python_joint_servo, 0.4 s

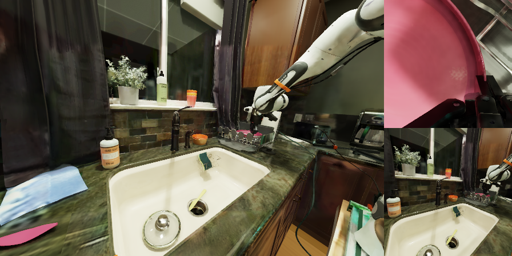R joints -15 8 -5 -129 -14 152 -54, 557 -221 105, 19 -21 -96, -66 69 -29, 3. Camera 118 598 305, 81 -54 -21, -54 -84 6
arm.servo_j([-0.265, 0.139, -0.090, -2.257, -0.236, 2.657, -0.935])
arm.gripper.move(0.003)

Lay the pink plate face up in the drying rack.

arm.servo_j([-0.265, 0.134, -0.091, -2.260, -0.236, 2.653, -0.937])
arm.gripper.move(0.000)
